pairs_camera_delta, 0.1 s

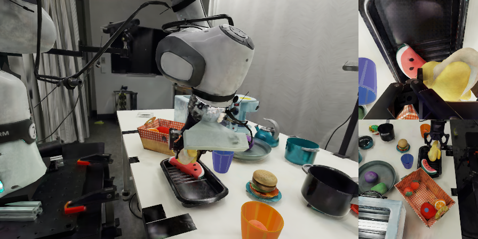R 23 106 531, -22 73 65, -97 -9 -23, 61. Camera 349, 5 -96 -27

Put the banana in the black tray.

position x=+4 y=+21 z=-13 rotation rx=+4.4 ry=-1.5 rz=-1.6 grip=-39
